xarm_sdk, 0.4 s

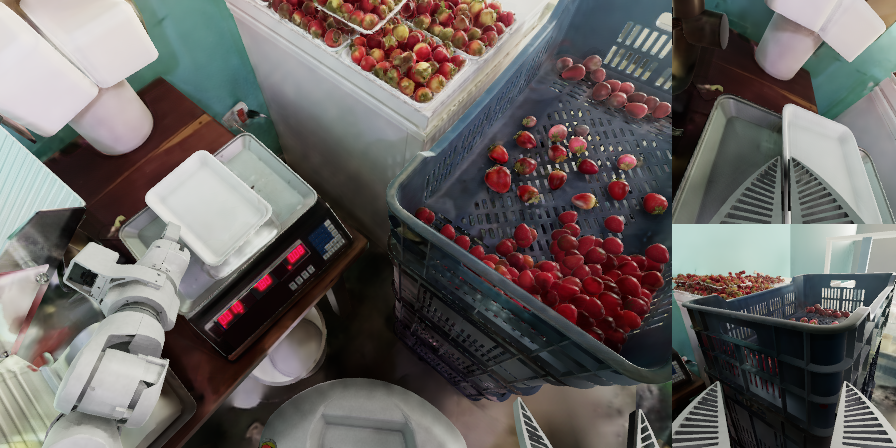R 290 -260 243, 94 0 -35, -1 -100 -2, 119. L 527 343 171, 74 31 -60, 65 -54 53, 6. Camera 286 -23 767, 40 11 -91, 8 -99 -9
right.set_servo_cartesian([290.0, -259.8, 242.9, -176.8, -69.6, -3.6])
right.set_gripper_position(842)
left.set_servo_cartesian([527.0, 343.4, 170.7, 138.5, -37.2, 78.5])
left.set_gripper_position(41)

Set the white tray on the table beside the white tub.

left.set_servo_cartesian([529.1, 342.2, 178.2, 137.8, -37.5, 78.6])
left.set_gripper_position(29)
